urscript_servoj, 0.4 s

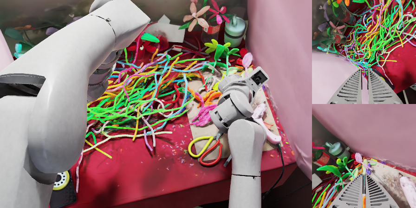R joints -56 20 9 -103 34 -37 -59, 674 -293 58, 66 -37 -66, -72 -56 -41, 4. L joints -66 -5 154 -75 -135 63 -2, 585 190 227, 24 32 -92, -63 -67 -40, 16. Camera 43 75 1053, 51 -8 -86, -16 -99 0
servoj([-0.9818, 0.3519, 0.1548, -1.8050, 0.5906, -0.6461, -1.0275]) # right
rq_move(247) # right
servoj([-1.1561, -0.0856, 2.6894, -1.3118, -2.3538, 1.0966, -0.0406]) # left
rq_move(222) # left

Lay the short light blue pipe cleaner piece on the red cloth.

servoj([-1.2234, 0.2596, 0.0677, -2.0833, 0.6547, -0.7587, -0.8546]) # right
rq_move(255) # right
